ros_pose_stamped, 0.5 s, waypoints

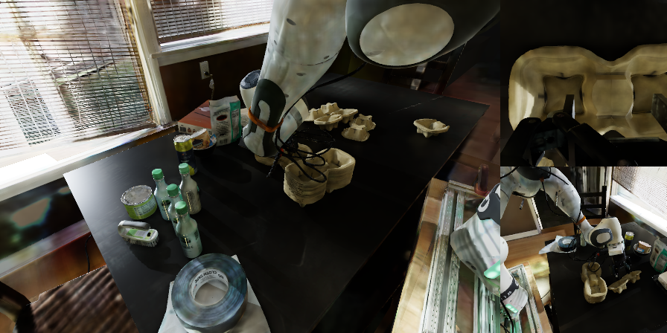R 568 -152 64, 1 -49 -87, 100 4 -1, 77. Camera 199 506 540, 50 -64 -58, -80 -59 -4
pose: {position: {x: 0.5683, y: -0.1519, z: 0.0643}, orientation: {x: 0.670, y: 0.698, z: -0.177, w: 0.180}}
gripper: {position: 0.0770}

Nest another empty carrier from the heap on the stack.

pose: {position: {x: 0.5733, y: -0.1737, z: 0.0266}, orientation: {x: 0.667, y: 0.702, z: -0.172, w: 0.179}}
